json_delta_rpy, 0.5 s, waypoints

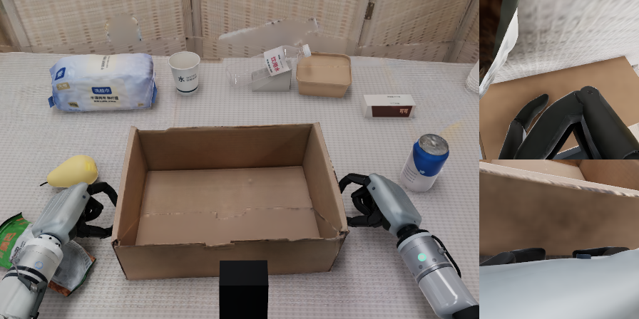R 383 -169 41, 19 89 -42, 96 -8 25, 27, tips 2 103 112, -14 124 141, -18 80 87, -32 84 75, -49 86 65. L 356 227 41, 31 -85 -43, 94 22 25, 27, tips 17 95 117, 41 119 142, 31 82 79, 47 86 69, 60 82 58. Camera -65 1 689, 65 1 -76, 2 -100 0

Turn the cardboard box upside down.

{"right": {"position": {"x": -0.1, "y": 13.5, "z": -2.6}, "rotation": {"roll": -0.2, "pitch": 0.0, "yaw": -0.1}, "grip": 0.24, "thumb": {"thumb_x": 0.0, "thumb_y": 0.0, "thumb_z": 0.1}, "index": {"index_x": 0.0, "index_y": 0.1, "index_z": 0.0}, "little": {"little_x": 0.0, "little_y": 0.0, "little_z": -0.1}}, "left": {"position": {"x": 2.1, "y": -14.5, "z": -2.7}, "rotation": {"roll": 0.2, "pitch": -0.1, "yaw": -0.1}, "grip": 0.24, "thumb": {"thumb_x": 0.4, "thumb_y": -0.5, "thumb_z": 0.9}, "index": {"index_x": 0.0, "index_y": 0.2, "index_z": 0.1}}}
